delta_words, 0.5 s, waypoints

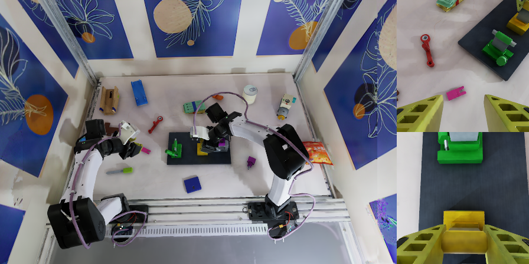R 0 882 450, -53 85 0, 1 1 100, 35. L -273 805 424, 53 70 49, 68 0 -74, 41. Camera 949, -2 86 51, 100 2 0

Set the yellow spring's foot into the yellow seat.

R right 1 down 1 tipaway 0 open 26 L right 0 cw 1 open 1
